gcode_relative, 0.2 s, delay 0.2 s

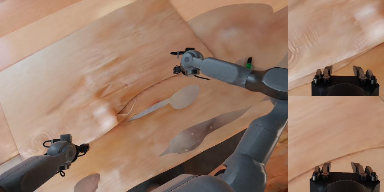R 525 -425 81, 24 -10 -97, -45 -89 -1, 55. L 400 221 82, 21 -8 -98, -36 -93 0, 56. Camera 167 -12 1210, 28 -14 -95, -45 -89 0

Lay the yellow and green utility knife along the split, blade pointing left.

T1 G91 G1 X-38.4 Y-90.9 Z-2.9 A-2.8 B-4.9 C-4.7 S56.0
T2 G91 G1 X0.0 Y0.0 Z0.0 A0.0 B0.0 C0.0 S56.2
